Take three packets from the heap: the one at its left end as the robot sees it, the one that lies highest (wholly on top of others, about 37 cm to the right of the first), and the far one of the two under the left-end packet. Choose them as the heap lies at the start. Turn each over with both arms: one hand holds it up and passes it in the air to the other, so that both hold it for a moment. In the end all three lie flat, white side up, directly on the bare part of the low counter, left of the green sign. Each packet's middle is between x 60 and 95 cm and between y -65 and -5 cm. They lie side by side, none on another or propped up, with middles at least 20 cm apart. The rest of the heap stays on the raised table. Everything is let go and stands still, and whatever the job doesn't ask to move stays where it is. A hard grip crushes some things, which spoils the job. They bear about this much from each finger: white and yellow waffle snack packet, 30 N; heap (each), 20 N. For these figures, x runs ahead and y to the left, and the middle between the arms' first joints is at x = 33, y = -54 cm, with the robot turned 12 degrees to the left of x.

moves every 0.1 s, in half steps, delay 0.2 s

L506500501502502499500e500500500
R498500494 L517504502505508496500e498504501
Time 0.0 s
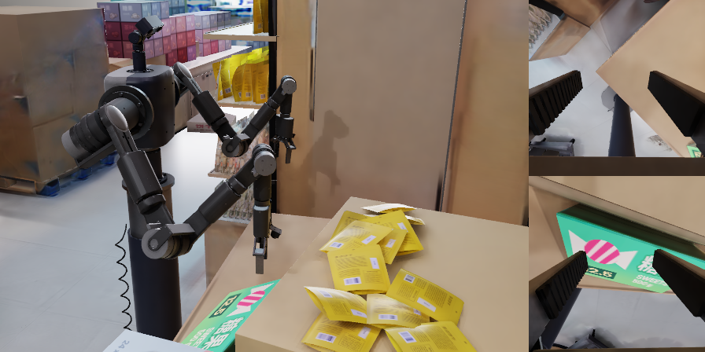C519 R496691595499600500488500401074e440659576 L517680802495600501556504417075e472656786

R498500494 L537508504508514491500e495506504
R499500496 L556510506514520486500e495508507
R498502494 L573512505519528482500e494510508
R498502494 L588510501525534480500e492512506
L600506496528538477500e491512508
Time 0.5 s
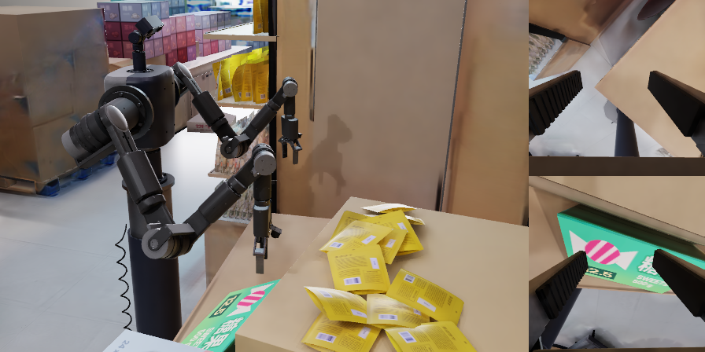C519 R496691595499600500488500401074e440659576 L528681803506599509547506412075e472657786

L611502484532546476500e491514508
L618498471535552474500e489516509
L619494452538556474500e488518510
L616492434541558474500e488518510
L610488410541562474500e486518509
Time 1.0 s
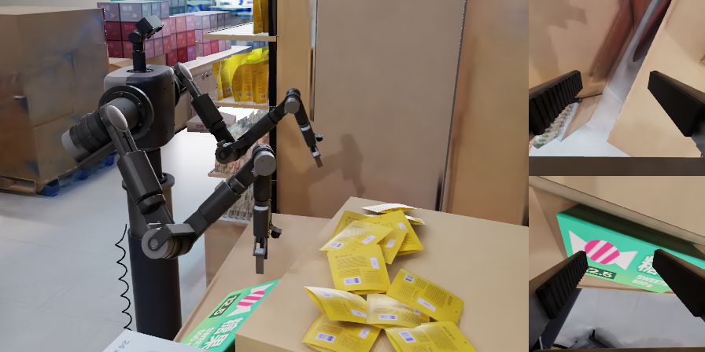C519 R496691595499600500488500401074e440659576 L559680799538588528513525404075e470660788

L600488388544566475500e485518507
L583492368544566475500e485518507
L564498350544566477500e485518507
L544504338542566479500e484516505
L523510332539564478500e484516505
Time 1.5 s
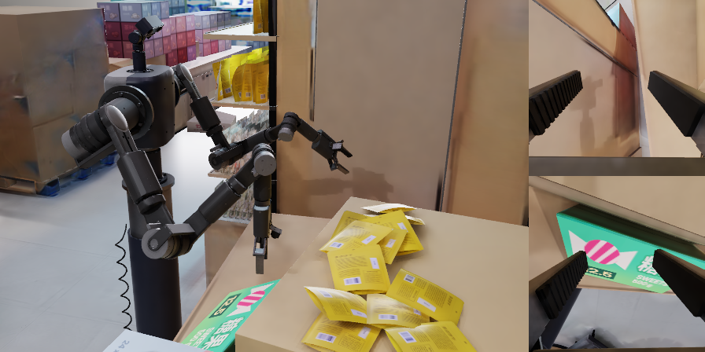C519 R496691595499600500488500401074e440659576 L586674774573564526476559423075e467664790

L501520334538560480500e484516505
L484526341535556482500e485514504
L471530353530550486500e487512503
L465532374526542487500e488510502
L463530401520534489500e491508502
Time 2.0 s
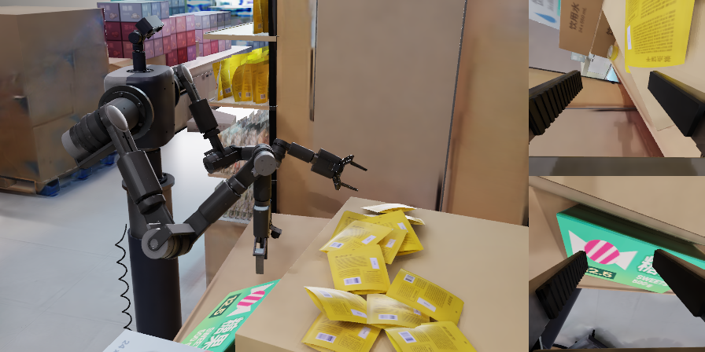C519 R496691595499600500488500401074e440659576 L591675726591540493460587473075e463668791

L468526428515524493500e493506503
L480518462510514497500e496504501
L491510486504506499500e497502500
L497508500
L497508503
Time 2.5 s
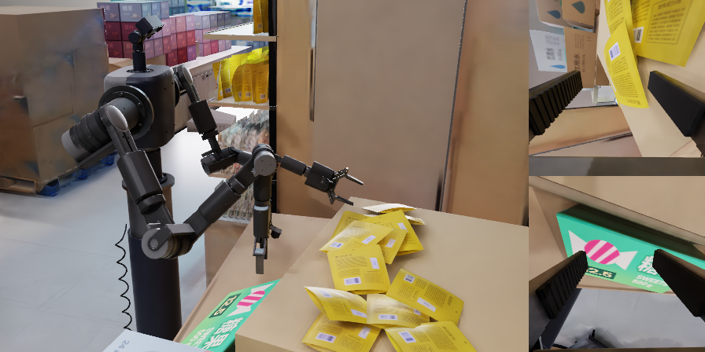C519 R496691595499600500488500401074e440659576 L585679706591534476463593495075e462669791

L497506503
L497506503
L498504501
hold
hold
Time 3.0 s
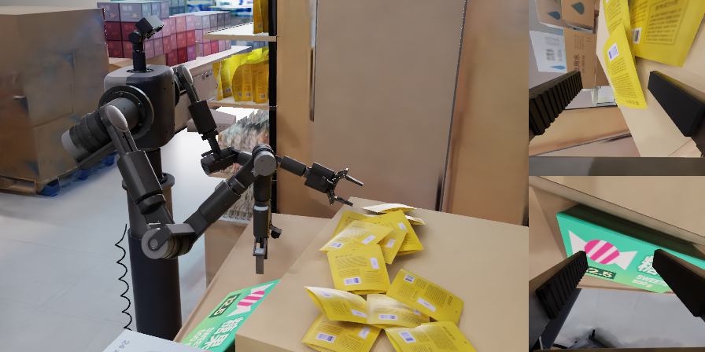C519 R496691595499600500488500401074e440659576 L585679706591534476463593495075e461669791

hold
L503512503501500502495
L505524506501498502495
L504516505500498500492
L504516499500500500492
L509520495500500500492e513492507
L517520496501500504492e525480503
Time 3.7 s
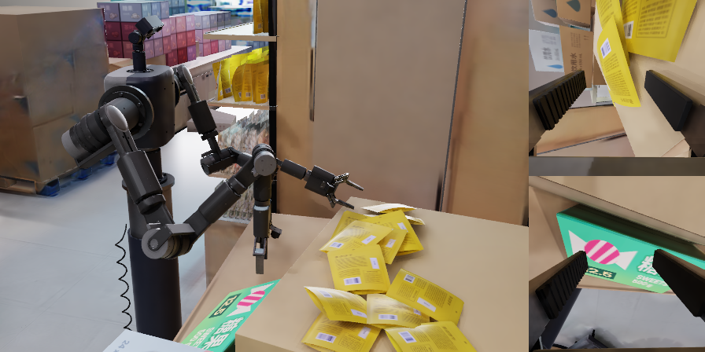C519 R496691595499600500488500401074e440659576 L585683706591535477463593496067e462669791

L525510493503500507492
L520502496501500504492
L518498493501500502492
L522506495503500503500
L519502495
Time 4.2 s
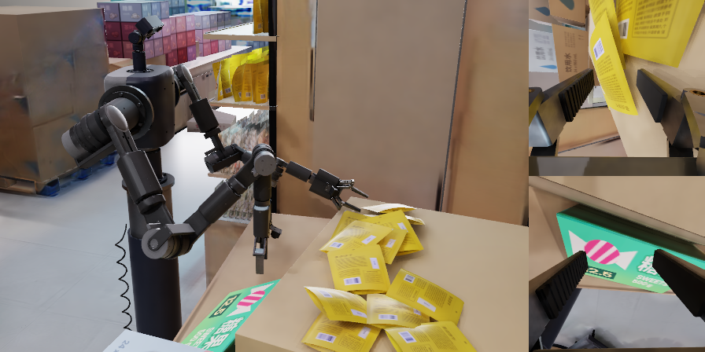C519 R496691595499600500488500401074e440659576 L589687705589539477459591496051e466666790

L519498495498500494500
L522500495496500488500e508494504
L525504495498500491500e514488501
L527500496502500493500
L529498494
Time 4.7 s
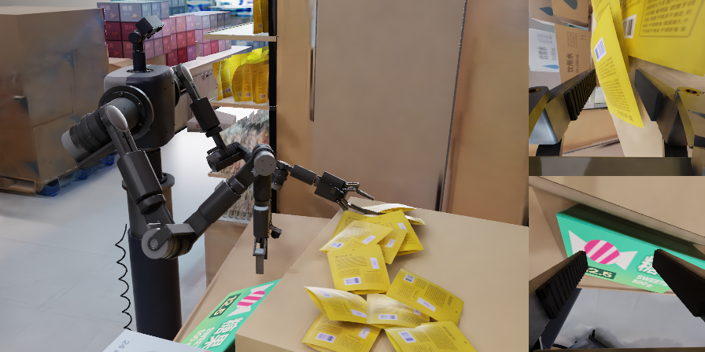C519 R496691595499600500488500401074e440659576 L594688703590536476462592494048e468664789

L528500493
L519492495497500497495
L512490498495498494495
L506492501491498492492
L500494500488498489492e499504508
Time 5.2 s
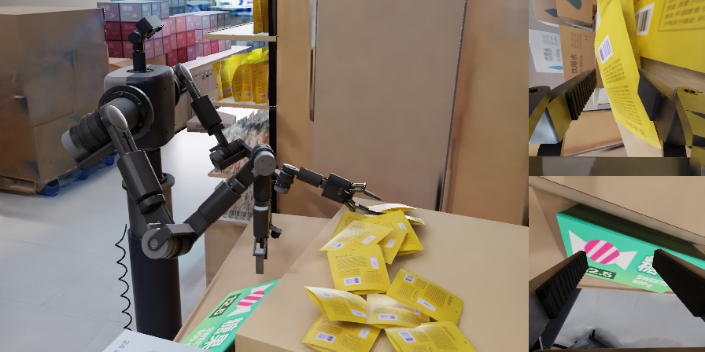C519 R496691595499600500488500401074e440659576 L600687702592532476466594494044e471660787

L500496503487496490492
L501496504487498490492
L501494502485498491492
L500496503487496493492
L501494502489498496492
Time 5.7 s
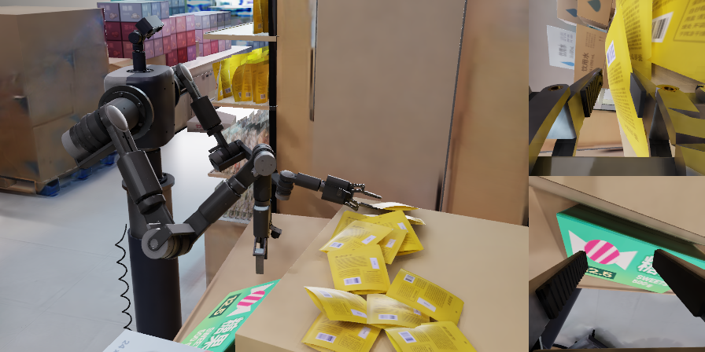C519 R496691595499600500488500401074e440659576 L601684702595520475475595480030e470661787

L500496500490500498492
L501496502494498499492
L502498499500500500492
L502496499500500500492
L500494500500500500492
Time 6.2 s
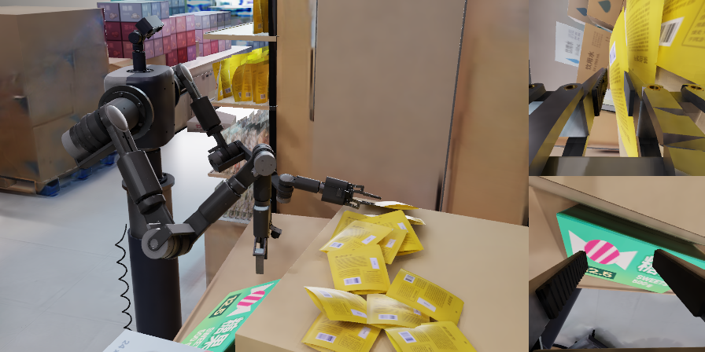C519 R496691595499600500488500401074e440659576 L601683702596515475478594473019e469662788

L500494500500500500493
L500494500500500500495
L497482500500500497506
L496476501502500496500
L494474499504500492500
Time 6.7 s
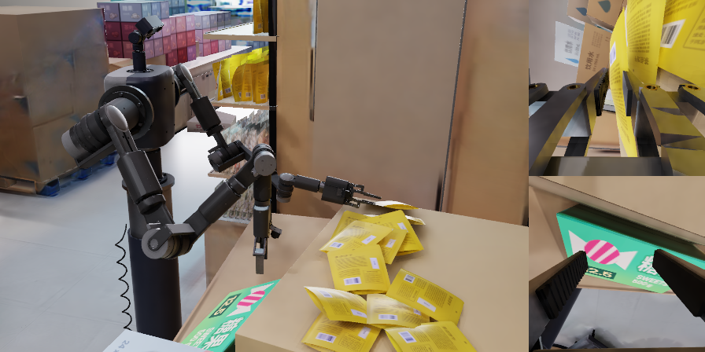C519 R496691595499600500488500401074e440659576 L601682702596515475478594473017e469662788

L494474502502500490500
L493474501502502490500
L494474502502502490500
L497486503501500494500
hold
